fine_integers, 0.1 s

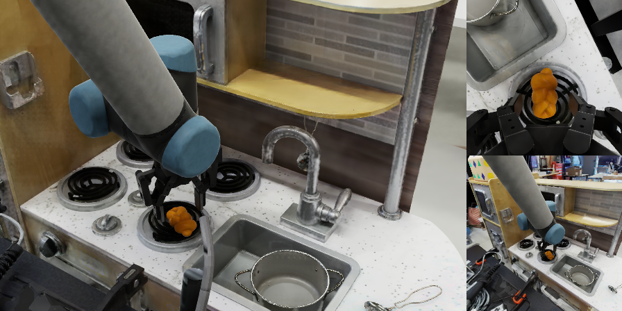R 602 10 59, 0 0 -100, -87 49 0, 61. Camera 13 -504 693, 68 47 -56, 57 -82 0
60168,1018,5946,-15867,27114,1,6107

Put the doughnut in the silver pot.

60201,935,4167,-15736,27182,-20,4878
